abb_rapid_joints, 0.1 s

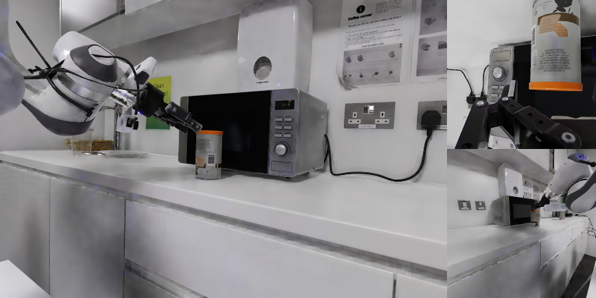R joints -49 -51 67 -170 -3 192 56, 483 23 132, 79 -38 -48, 43 90 -2, 87. Camera -41 -445 119, 82 58 -5, 58 -82 4
MoveAbsJ [-48.9,-50.8,66.9,-170.3,-3.1,192.3,56.1], vmax, fine, tool0;
g_MoveTo 87.3;

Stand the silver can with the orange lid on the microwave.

MoveAbsJ [-60.1,-46.3,74.1,-165.8,-3.9,197.2,56.5], vmax, fine, tool0;
